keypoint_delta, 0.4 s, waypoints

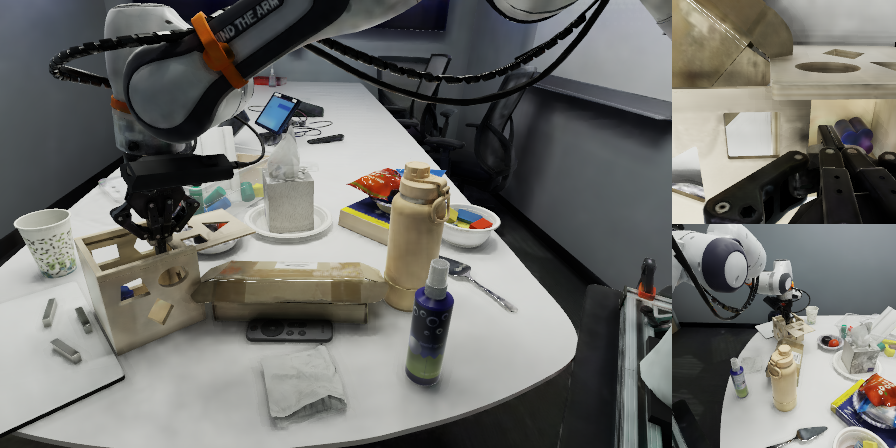R -271 323 552, -10 99 2, -75 -6 -65, 0. Camera 450, 1 44 90, 100 -3 0

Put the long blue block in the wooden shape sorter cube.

R491459493496499498503499504
